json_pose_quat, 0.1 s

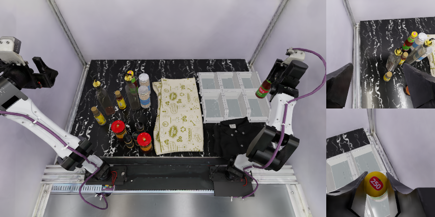R 404 -508 288, 89 -34 -31, -35 -94 0, 32. L 249 439 475, 95 -9 -30, -9 -100 1, 86. Camera -189 13 951, 51 1 -86, 0 -100 -1
{"right": {"position": [0.404, -0.508, 0.288], "rotation": [0.107, 0.796, -0.145, 0.578], "gripper": 0.032}, "left": {"position": [0.249, 0.439, 0.475], "rotation": [0.031, 0.804, -0.034, 0.593], "gripper": 0.086}}

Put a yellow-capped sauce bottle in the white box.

{"right": {"position": [0.406, -0.513, 0.273], "rotation": [0.101, 0.805, -0.149, 0.565], "gripper": 0.000}}
